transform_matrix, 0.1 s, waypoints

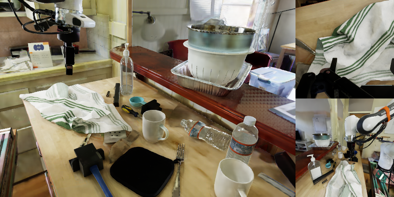R 329 166 216, -15 0 -99, 5 100 -1, 87. Camera 279 -601 473, 40 80 -45, 90 -44 4
matrix: -0.988 0.051 -0.147 0.329 0.051 0.999 0.002 0.166 0.147 -0.005 -0.989 0.216; gripper: 0.087

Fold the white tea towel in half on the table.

matrix: -0.988 0.038 -0.147 0.354 0.038 0.999 -0.002 0.128 0.147 -0.008 -0.989 0.193; gripper: 0.078
